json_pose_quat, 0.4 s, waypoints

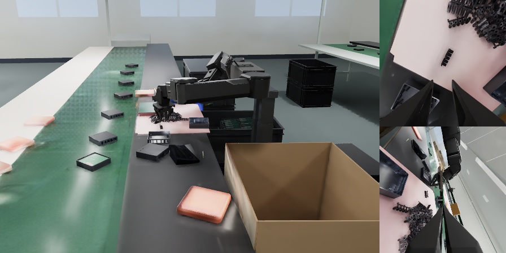R 284 -188 158, 57 82 -4, 32 -18 93, 2. L 441 12 69, 7 -17 -98, -87 -50 2, 37. Camera 475 1723 650, -10 -93 -34, -99 10 0
{"right": {"position": [0.284, -0.188, 0.158], "rotation": [0.084, 0.339, 0.636, 0.688], "gripper": 0.002}, "left": {"position": [0.441, 0.012, 0.069], "rotation": [0.055, 0.863, -0.497, 0.073], "gripper": 0.037}}

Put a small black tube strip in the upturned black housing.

{"right": {"position": [0.283, -0.190, 0.156], "rotation": [0.084, 0.344, 0.637, 0.685], "gripper": 0.000}, "left": {"position": [0.450, -0.011, 0.069], "rotation": [0.052, 0.802, -0.590, 0.074], "gripper": 0.038}}
